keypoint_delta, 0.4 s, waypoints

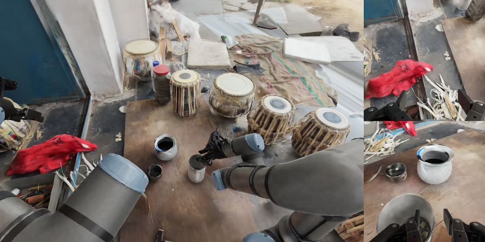R 97 806 527, -66 71 25, 37 1 93, 44. L -573 518 498, 3 87 48, 100 -2 -3, 87. Camera 938, 1 72 69, 100 -1 0

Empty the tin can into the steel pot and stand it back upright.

R498503498498499499502498507
